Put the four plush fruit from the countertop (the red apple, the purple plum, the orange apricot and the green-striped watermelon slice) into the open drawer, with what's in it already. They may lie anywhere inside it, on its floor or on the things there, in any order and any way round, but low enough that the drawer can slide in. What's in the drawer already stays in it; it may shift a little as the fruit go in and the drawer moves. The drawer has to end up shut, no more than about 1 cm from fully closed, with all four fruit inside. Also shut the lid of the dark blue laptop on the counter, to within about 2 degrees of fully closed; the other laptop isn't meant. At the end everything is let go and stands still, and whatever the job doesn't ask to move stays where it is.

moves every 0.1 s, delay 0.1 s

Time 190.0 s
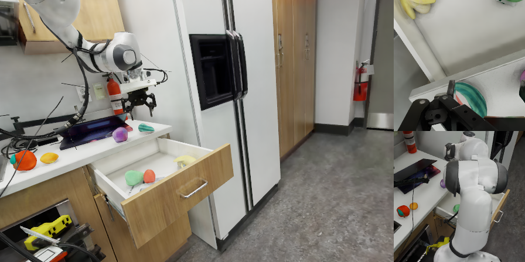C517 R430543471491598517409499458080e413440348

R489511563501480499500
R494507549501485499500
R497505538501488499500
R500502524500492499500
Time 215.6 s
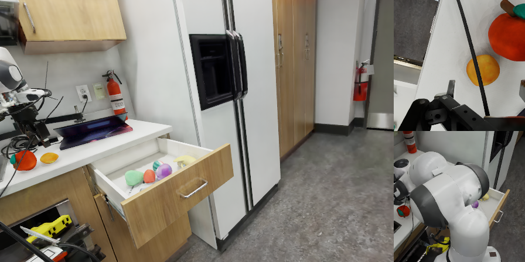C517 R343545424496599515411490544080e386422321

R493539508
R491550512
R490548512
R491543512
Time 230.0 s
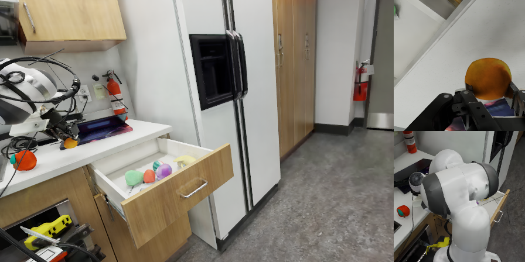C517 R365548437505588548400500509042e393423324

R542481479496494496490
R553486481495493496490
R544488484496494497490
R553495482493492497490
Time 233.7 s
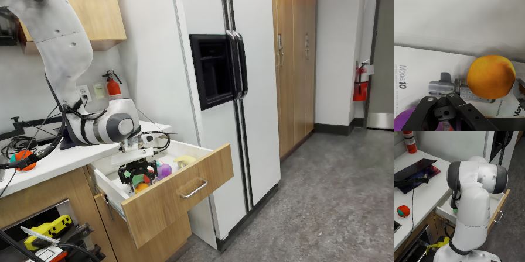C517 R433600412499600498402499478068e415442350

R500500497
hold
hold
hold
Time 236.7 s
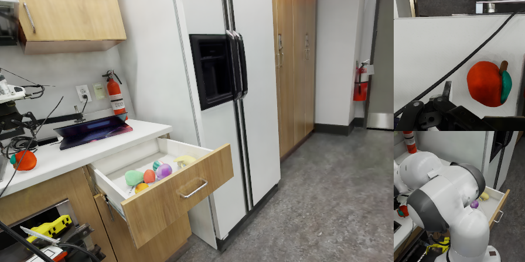C517 R330539415503600503427505432088e384422319

R481502511497498503500
R487503509498499503500
R489502508498500502500
R490502507
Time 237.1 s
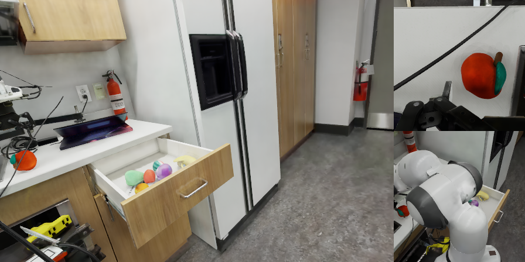C517 R328539415503600503428504431088e383423322

R490502507
R491502506
R493502505
R496502503
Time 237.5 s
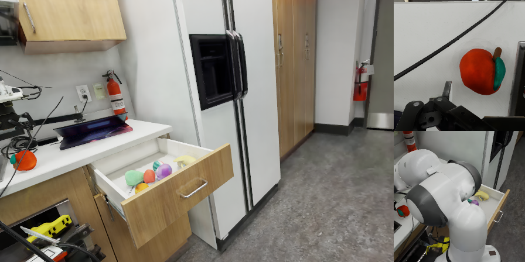C517 R326539417502600502428502431088e383424324

hold
hold
R503498499
R503498499
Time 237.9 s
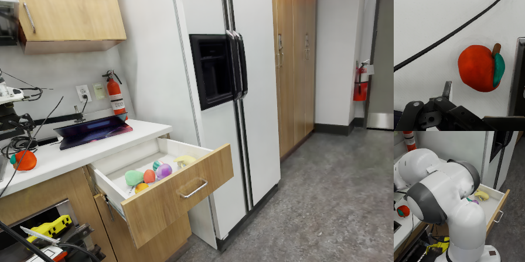C517 R325540418501600501428501431088e383424326

R503498499
R502498499
R502498498
R502498498
R502498498
R502499498
R502499498
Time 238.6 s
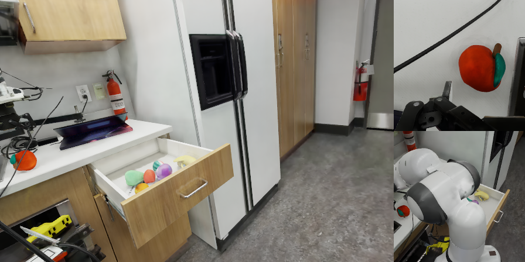C517 R325540418501600501428501431088e383424326

R501500498
R501501498
R501501498
hold
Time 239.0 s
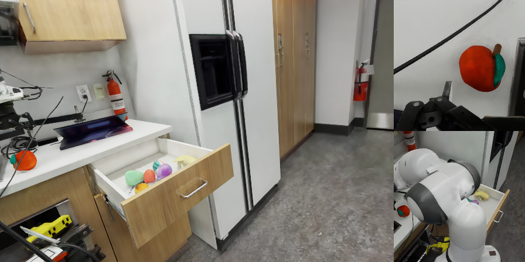C517 R325539417501600501428502431088e383424325

hold
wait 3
R500511500
R500521499
R500533500
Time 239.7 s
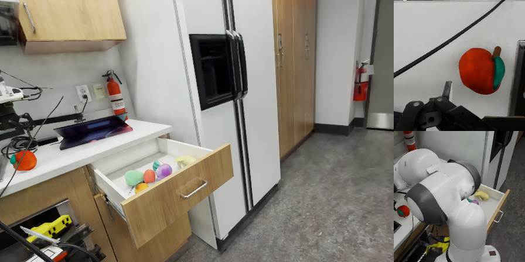C517 R326541416502600500428502431088e383424326

R498541503
R497545505
R496545507
R495538507
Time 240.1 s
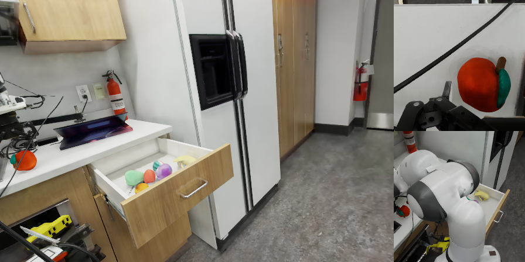C517 R327551415503600501428503431088e384426329

R494531507
R493521507
R493513507
R493508506501500502460
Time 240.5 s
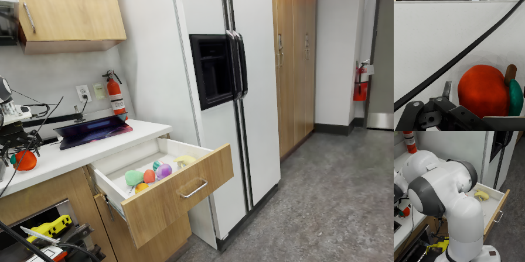C517 R327557415502600500428502431088e384428333

R493506506501500502460
R494506506501500502460
R495506505500500501460
R496505503500500501460
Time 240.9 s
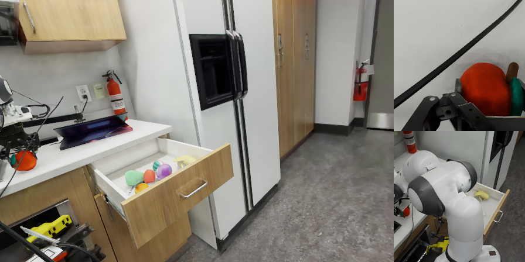C517 R327557416501600501428502431058e384428334

R497505503499500500460
R497504502499500500460
R498503502499500500460
R499503500
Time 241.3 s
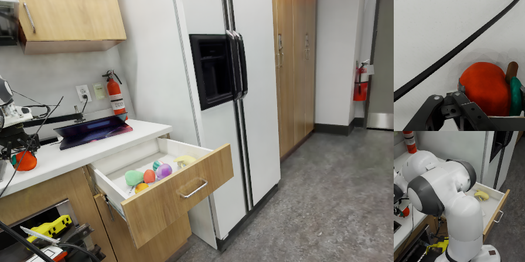C517 R326558417501600501428502431058e384428335

R500503499
R500503498
R501502498
R501503497
R501503497
R501503497
R501503497
R501503497
R501503497
R501503497
R501503497
R501503497
R501503497
R501503497
R501503497
R501503497
R503490497
R505477496
R520469494
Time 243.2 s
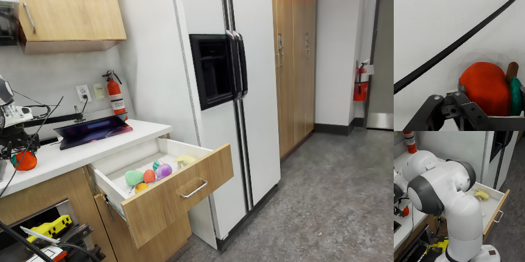C517 R325558418500600502428501431058e384428335

R536461492
R561465488
R580472484
R592482478
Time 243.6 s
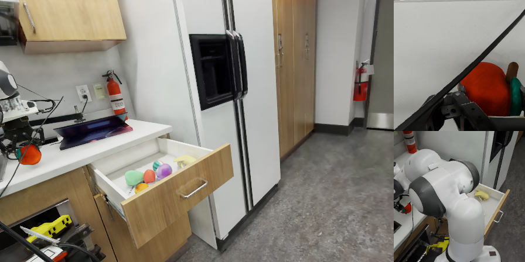C517 R333553419500600500427500432058e385426331

R597489475
R595492475
R592494477
R589496478503498501490
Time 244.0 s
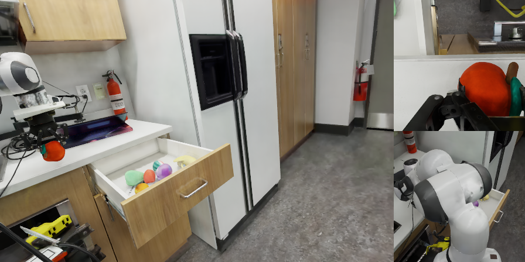C517 R364553415502600498427500432058e389422321

R587498479503498501490
R586501480503498501490
R585503481503498501490
R584506482503498501490
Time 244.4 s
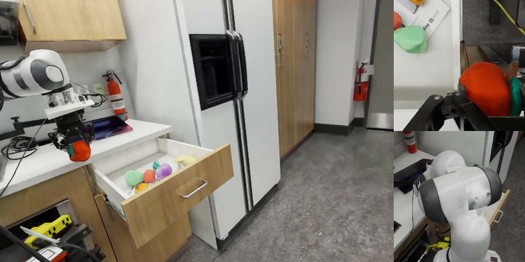C517 R391556412502600498427500432058e393421318

R583509483503499501490
R581513484503498501490
R580518486502498501490
R578524488502498501490
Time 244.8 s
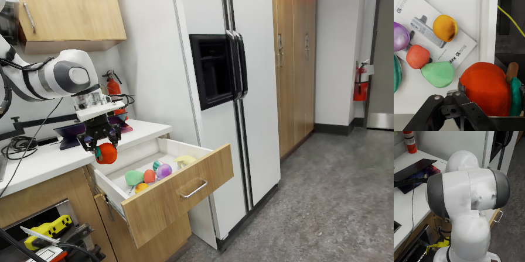C517 R417561407501600499426500432058e398422319

R578529490502498500490
R575534493502497500490
R573536496501497500490
R562539499501497500490
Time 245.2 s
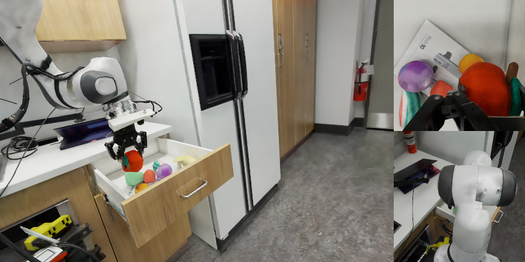C517 R439571403501600500426500433058e407426326

R553541502501497500490
R534544504502497500490
R520546506502497500490
R510539506502497500490
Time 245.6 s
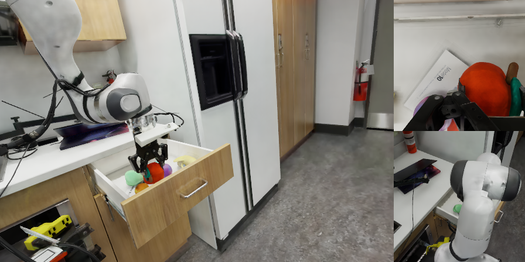C517 R452586402501600499426500432058e417433336

R506532507502498500490
R505521507
R506512506
R506503506502499500531
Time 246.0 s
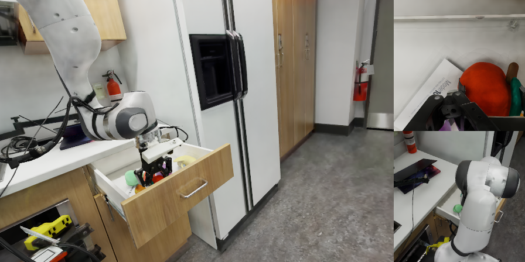C517 R452596402500600499427500431058e422439343

R505501505502499500531
R505501505502499500531
R505500505502499500523
R505496504502499499513
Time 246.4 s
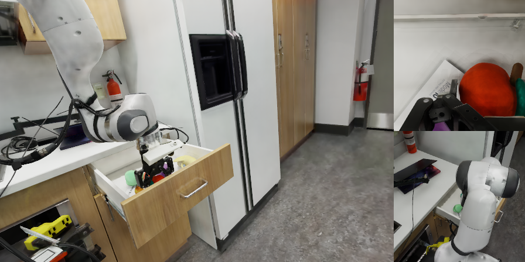C517 R452598402500600499427499431084e422440344

R505493504
R504491502
R503492501
R501493499
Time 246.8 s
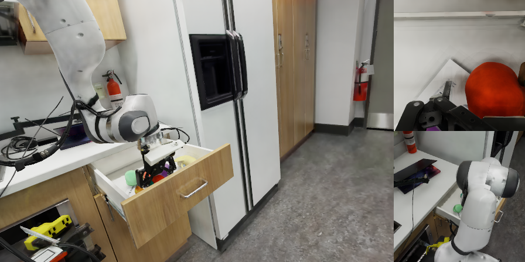C517 R453598404501600500427501431088e423440344

R500494498
R499495497
R498497496
R497498496
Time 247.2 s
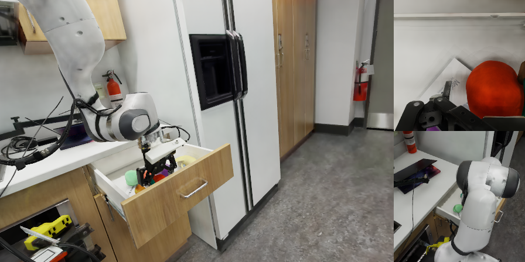C517 R454596404501600501428502431088e423440344

R497499496
R498500497
R498500499
hold
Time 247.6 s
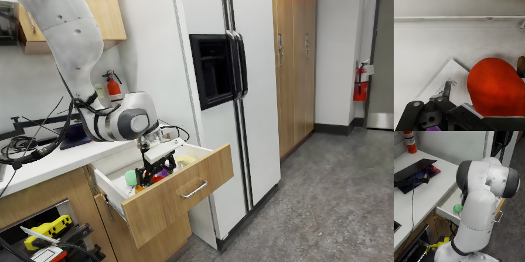C517 R453596403501600501428501431088e422439343

hold
hold
hold
hold
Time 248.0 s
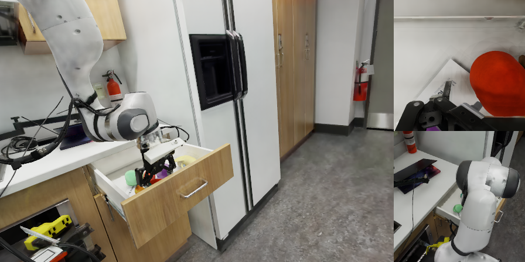C517 R453596403501600501428501431088e422439342

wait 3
R501487500
R501475500
R503456498501500501500
R505442495501500502500
R514431488504500505500
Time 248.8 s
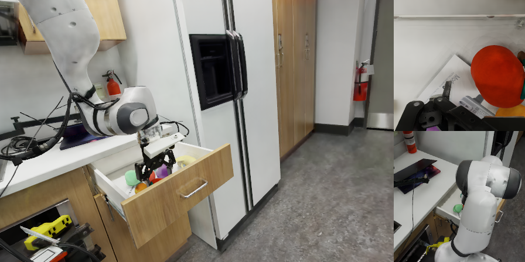C517 R454588404501600502428502430088e420435337

R522425481507501508500
R535431471509500510460
R546439464510500511460
R555459459510500511460
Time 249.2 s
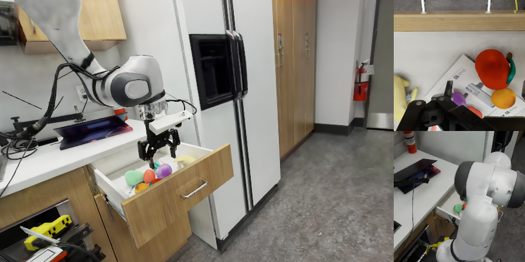C517 R465567398493599509428501431075e417427323

R560476459511500511460
R561499465511500511460
R561517470511500512460
R551544483512499513460
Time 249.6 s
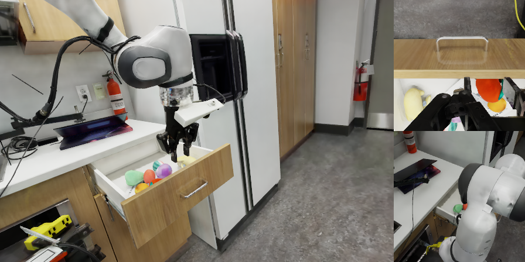C517 R483560382485597518427501431035e420426316

R542566494514499514465
R527579506513499514475
R517584513512500513485
R509575518510500511495
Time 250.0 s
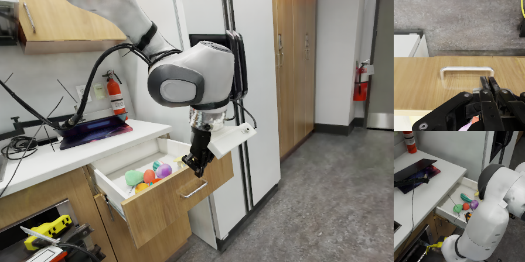C517 R492577376473592528428500430000e435434318

R506565521509501508500
R506549520508501505500
R507537518506502503500
R508524515505502501500
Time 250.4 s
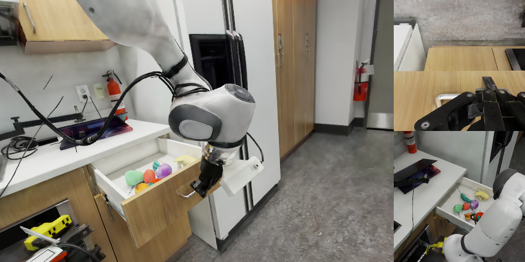C517 R491591378465588533429498430000e447443320

R508516512503502500500
R507511510503502499500
R506509509502502499500
R505509508502502499500
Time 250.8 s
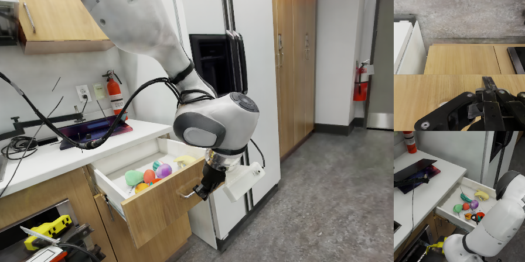C517 R492594380464587534429499429000e450446321

R505510507502502499500
R504510506
R503508504
R502505503
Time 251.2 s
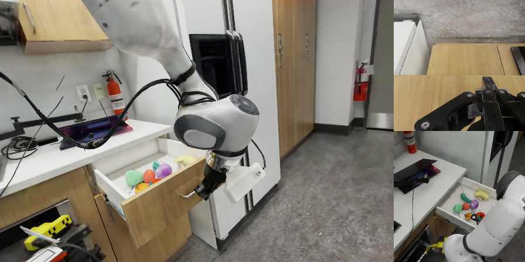C517 R493596381466587536428501431000e451448321

R501502502
hold
R500498500
R499498500
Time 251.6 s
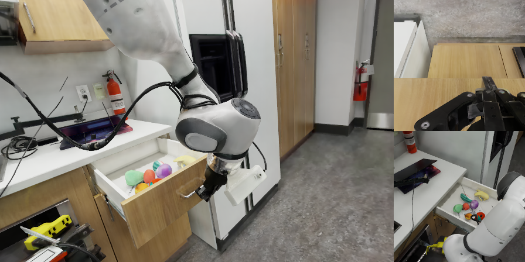C517 R494597382466586537428501431000e451449322

R499498499
R498498499
R499498499
R499498499
R499498499
R499498498
R499498498
R492498504
R485498511
R478497517
R474497520
R468497526
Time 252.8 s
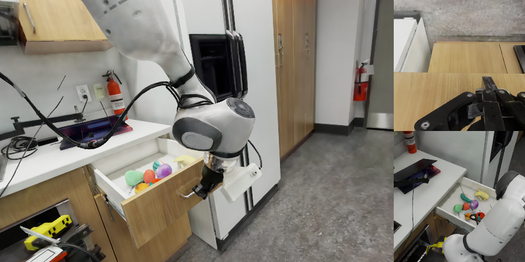C517 R490596387466586537429502430000e450448323

R464497530
R454496540499502502500
R444495550499502503500
R438494556499501503500
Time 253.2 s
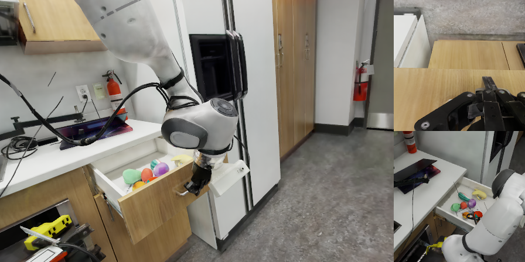C517 R482597395468587537428502431000e448448327

R435494559499501503500
R436494559500501503500
R437494558500501503500
R440495557500501503500
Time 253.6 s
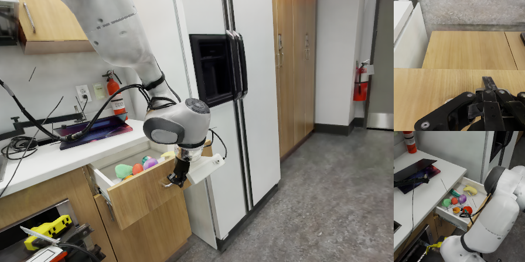C517 R466597411468587536428502430000e443448334

R442496556500501503500
R444497556500501503500
R445498558500502503500
R445499560500502504500
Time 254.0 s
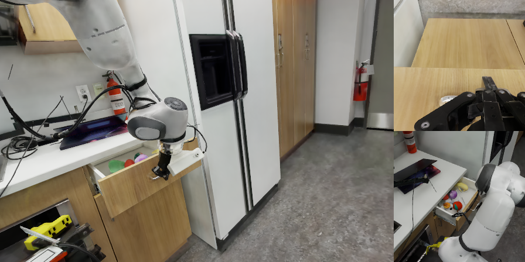C517 R450596425468588535429502430000e439449341

R445500563501502504500
R444500563501502504500
R444500564501501503500
R449500559501501503500
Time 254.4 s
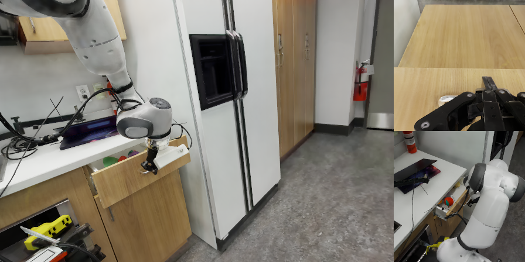C517 R436596440468588536428502430000e433451348

R453500555501501503500
R463500545500501503500
R472501537
R481501530
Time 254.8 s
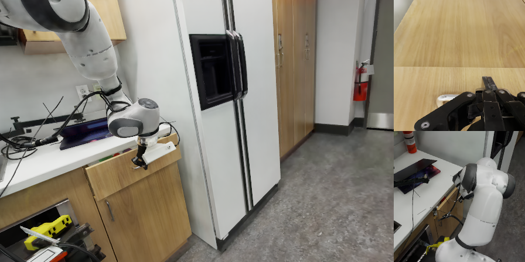C517 R423595452466587536428501430000e429454355

R486503526
R489503523
R489503523
R488503524
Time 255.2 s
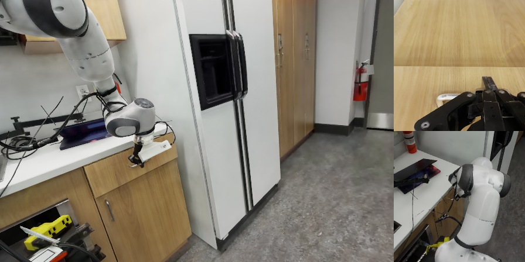C517 R420595456466587536428501430000e426456357

R487503524
R490503521
R494503517
R497503514
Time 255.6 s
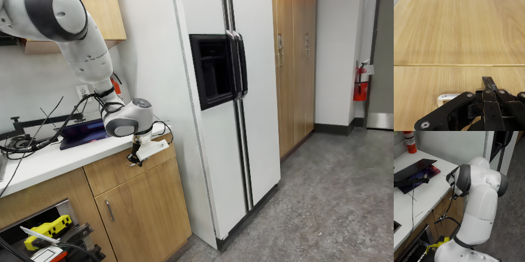C517 R417595459466587536428501430000e425457359

R498502512
R497502512
R497502512
R497502511
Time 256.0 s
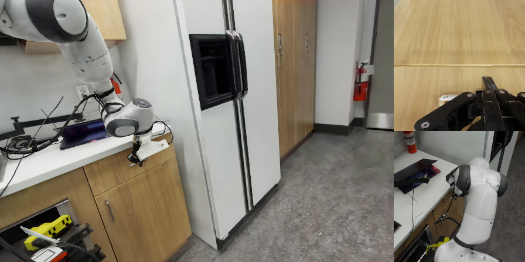C517 R417595460467587536428501431000e425458359

R496501509
R495499508
R495498506
R495498506
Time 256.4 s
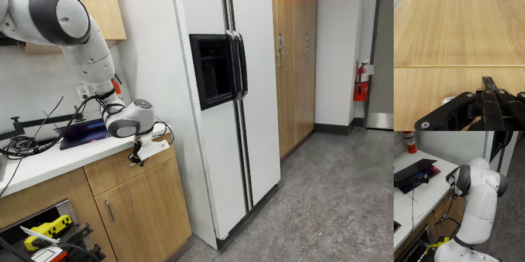C517 R417596461467587536428501431000e425459360

R495497505
R495497505
R495497505
R495497505
R495497505
R495497505
R495497505
R495497505
R504496494
R514494484
R521485476
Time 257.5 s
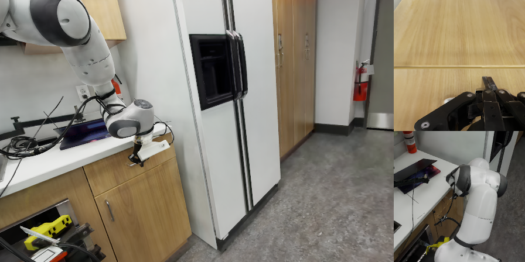C517 R418596461467587536427501431000e426458359

R528476468501498502500
R523456468501496503500
R514440469501494503500
R502422476502492504500
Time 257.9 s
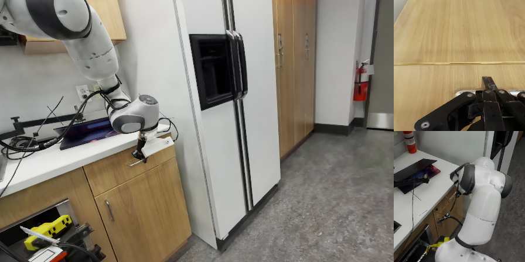C517 R424587460464585539427500432000e427454354

R493412480502490503500
R486410486502490503500
R483412490502490503500
R477421499501491504500
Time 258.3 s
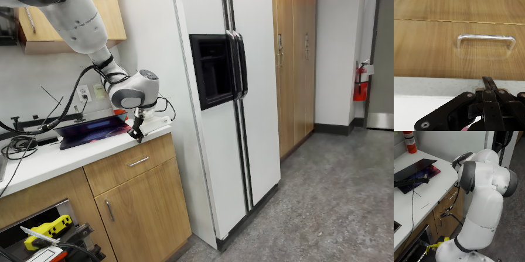C517 R420563464457581540433501426000e425444347

R473429509501492504500
R466443523501493504500
R461454534501493504500
R455469544501493504500
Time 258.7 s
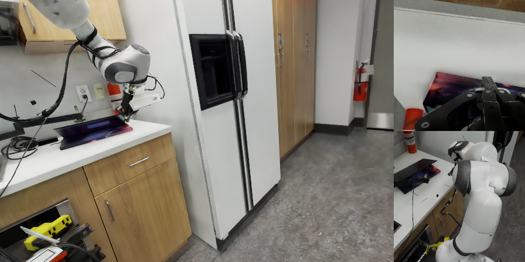C517 R407536472450577538440501420000e418438343

R451479553501493505500
R449489559502493505500
R449496562502493506500
R452502560502493506500
